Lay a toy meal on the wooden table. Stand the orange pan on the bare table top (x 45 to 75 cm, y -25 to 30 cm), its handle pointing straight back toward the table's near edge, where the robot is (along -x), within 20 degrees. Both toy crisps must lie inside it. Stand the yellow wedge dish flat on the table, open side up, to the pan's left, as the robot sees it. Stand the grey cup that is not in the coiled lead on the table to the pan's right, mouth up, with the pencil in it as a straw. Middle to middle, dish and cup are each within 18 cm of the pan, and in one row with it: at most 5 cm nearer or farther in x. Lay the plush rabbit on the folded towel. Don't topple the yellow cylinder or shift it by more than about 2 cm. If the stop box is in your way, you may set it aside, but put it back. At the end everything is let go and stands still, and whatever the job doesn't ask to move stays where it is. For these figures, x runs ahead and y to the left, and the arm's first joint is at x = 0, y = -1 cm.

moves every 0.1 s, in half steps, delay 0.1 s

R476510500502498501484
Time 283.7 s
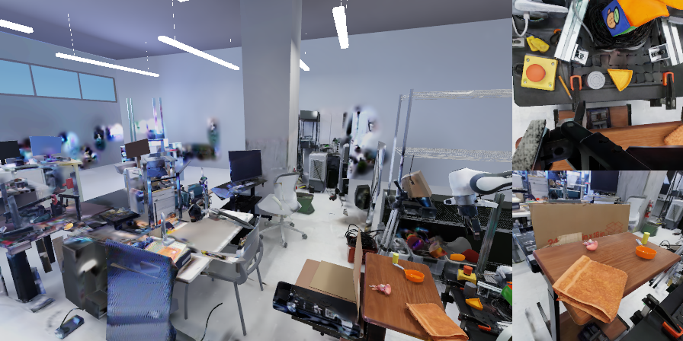C513 R770648519516594471455481413088e844550463

R451522501504496502484
R424532502505494503487
R407540501507494503500
R426530503
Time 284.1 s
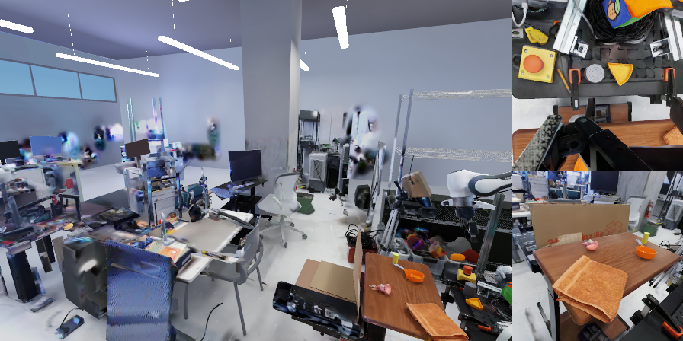C513 R765651519516595473458482411072e841550465

R423528504505498503500
R415528507505498504500
R429518506
R422522506505500504500
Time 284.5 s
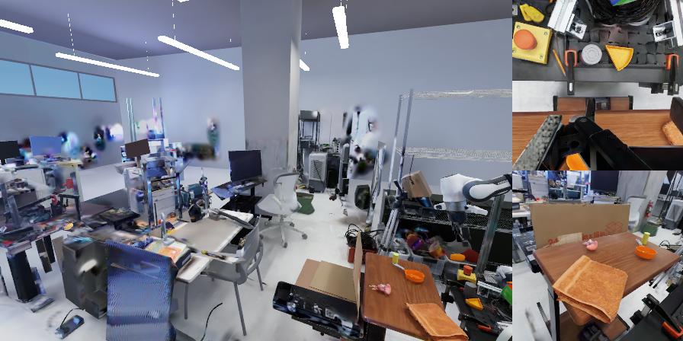C513 R755656519516596476461484409072e834549468

R413526506505500504500
R429520504
R421526503505498504500
R414530504505498504500
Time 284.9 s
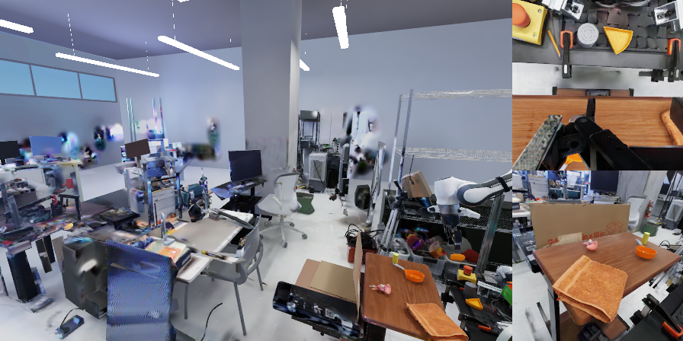C513 R747660519515597479463486408072e827549471

R401534504506496505500
R395538504506496505500
R417528503
R417530503503498504500
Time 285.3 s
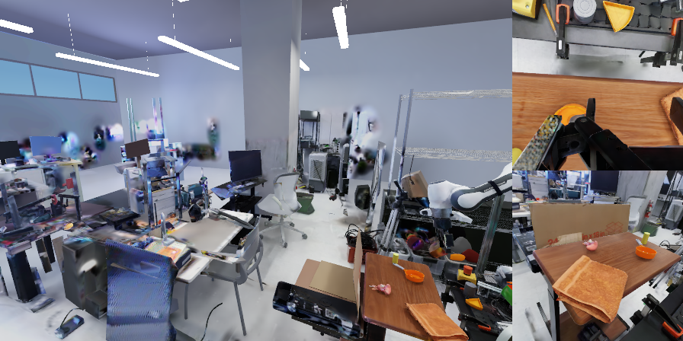C513 R735665519514598483466488407072e819549474

R412530505504498506500
R427522505502500505500
R421526503504500506500
R412530503504498506500
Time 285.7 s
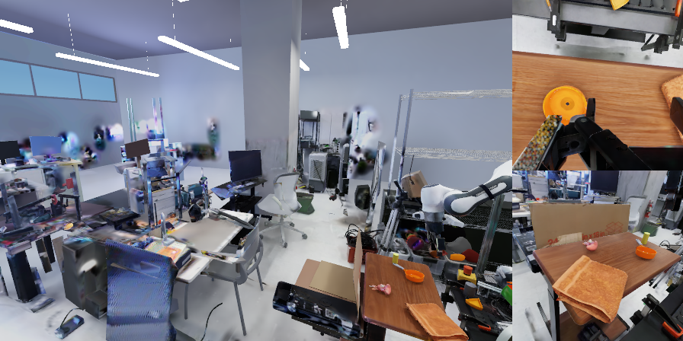C513 R726669520513598485469490406072e811551477

R428522504
R420528502503498504500
R412532503504498506500
R399536503506498507500
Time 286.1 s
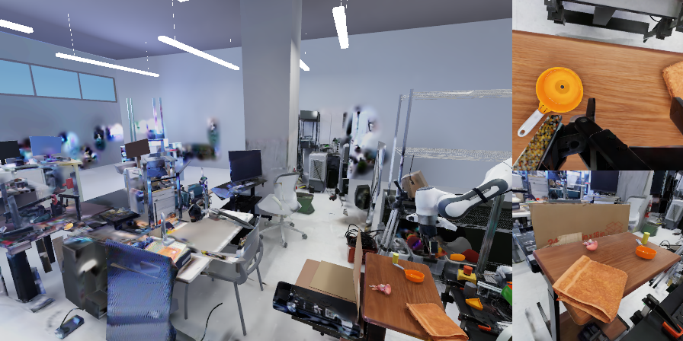C513 R717673520511599487471491405072e803553479

R391540502506496507500
R416530500505498504500
R415532502505498504500
R412534505504498506500
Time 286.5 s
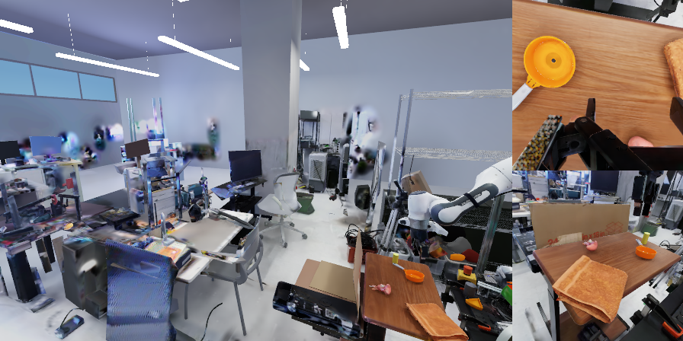C513 R705678520509599490474493404072e794556481

R429524506505498504500
R421528507505498504500
R413532508506496505500
R400536506507496508500
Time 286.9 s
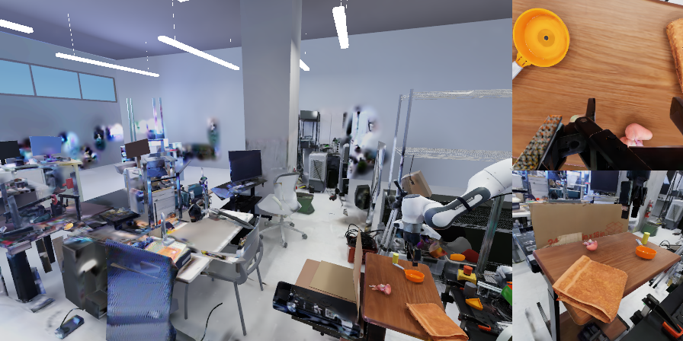C513 R696682520508599492476494403072e787560483

R393542507507494508500
R419534508506496505500
R418534510507496503500
R415534511507496503500
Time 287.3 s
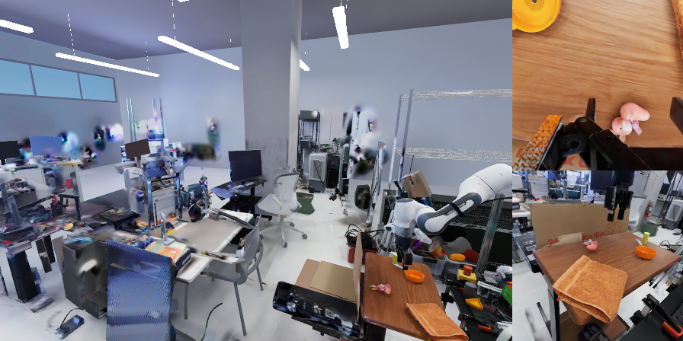C513 R685687519505600494480495402072e779566485

R429524511506498505500
R428526508506498505500
R432524508506498505500
R435522507506496505500
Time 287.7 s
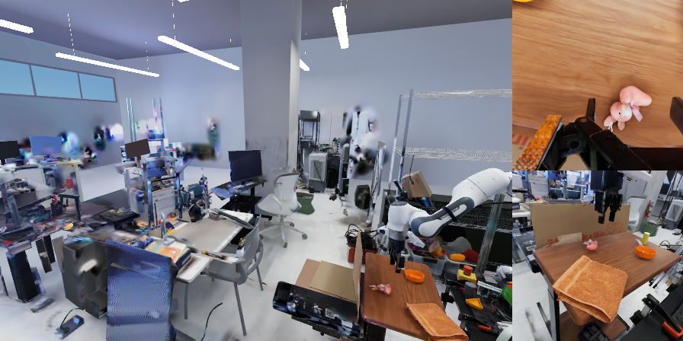C513 R676691520503600496482496402072e773571486

R441520508507498503500
R448518507505498503500
R455516507505498503500
R459512507
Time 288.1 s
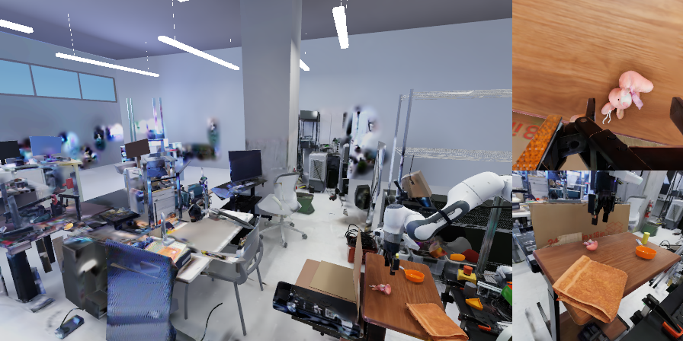C513 R670694520502600497483498401072e769575486

R463510507
R466510506503500504500
R469510505
R471508504504500502500
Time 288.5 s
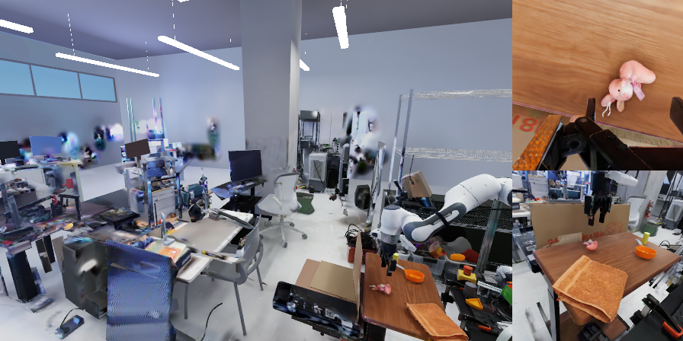C513 R666695520501600498484498401072e767578486

R476506504
R481504502
R484502501
R488500503
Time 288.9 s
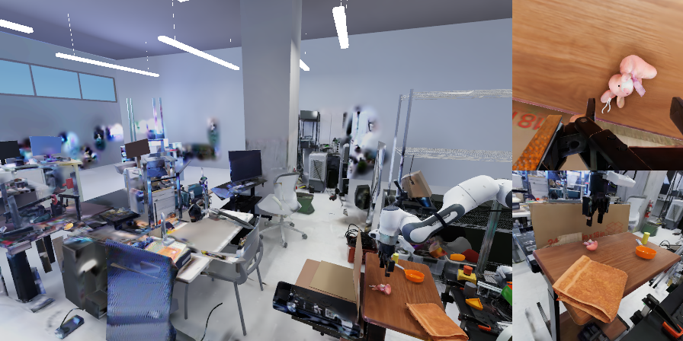C513 R664696521501600498485499401072e765579487

R488500503
R489500504
R490502502
R494502499
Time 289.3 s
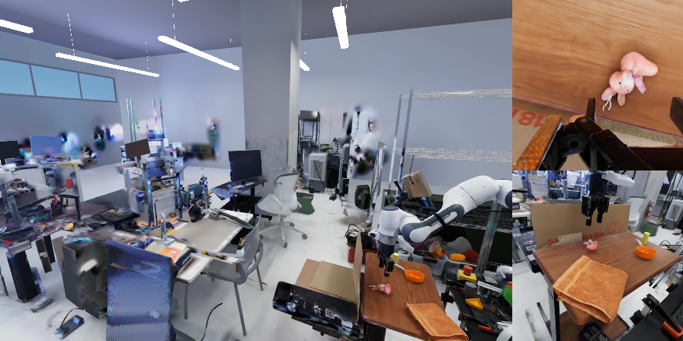C513 R663696521501600499484499401072e765580487

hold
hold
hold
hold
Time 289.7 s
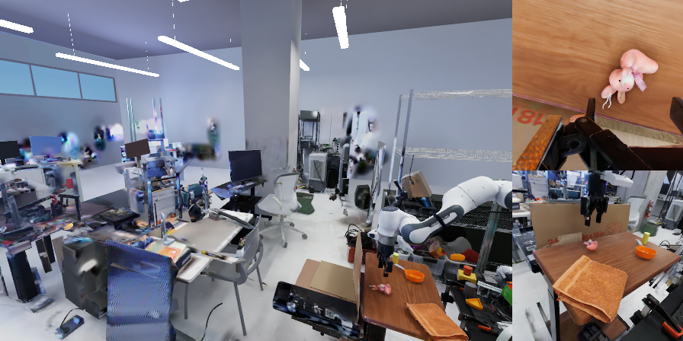C513 R663696521500600500484500401072e764580487

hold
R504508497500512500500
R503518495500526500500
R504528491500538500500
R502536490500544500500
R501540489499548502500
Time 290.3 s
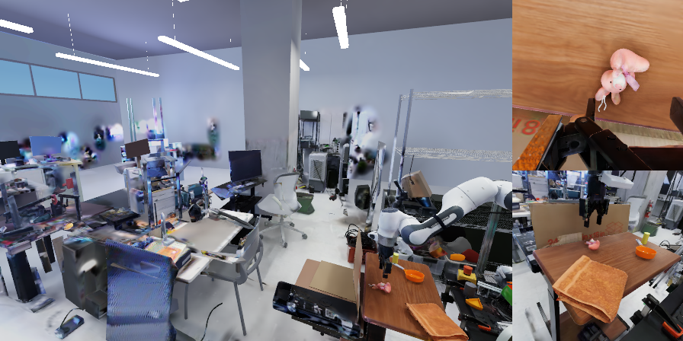C513 R663698520501600500472500404072e764581486

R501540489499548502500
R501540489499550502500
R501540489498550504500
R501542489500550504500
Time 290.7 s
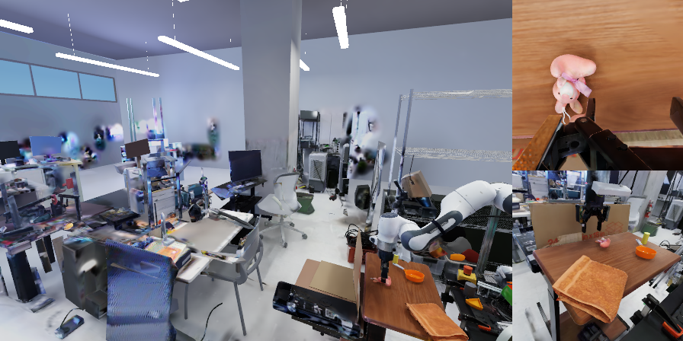C513 R663704518502600500449501414072e761584485

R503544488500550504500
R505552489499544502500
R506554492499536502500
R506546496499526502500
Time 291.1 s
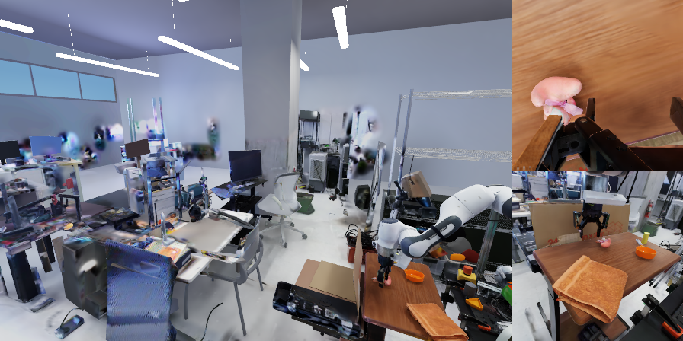C513 R662711517502600500431501428072e759587483

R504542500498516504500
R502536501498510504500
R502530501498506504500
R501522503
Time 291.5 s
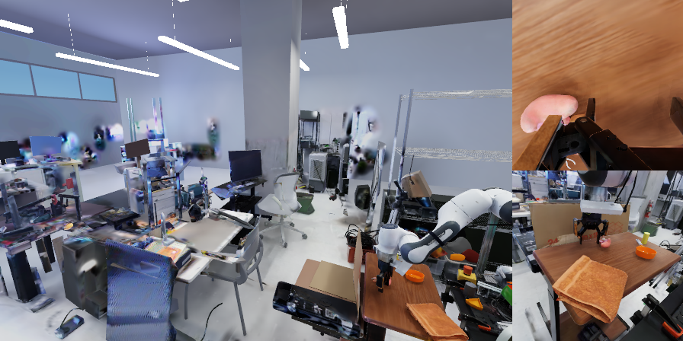C513 R663718516502600500426501433072e757590483

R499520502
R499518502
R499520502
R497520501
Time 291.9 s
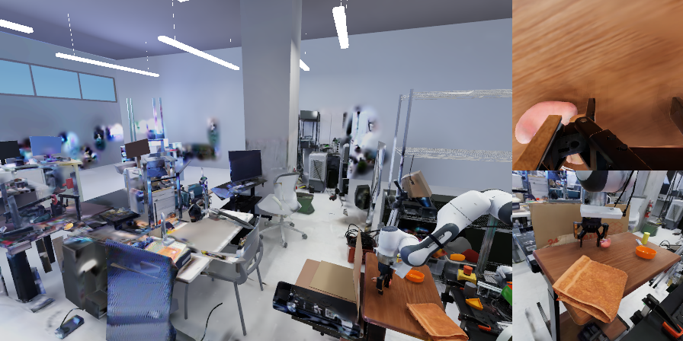C513 R663721516502600500425501434072e756591483

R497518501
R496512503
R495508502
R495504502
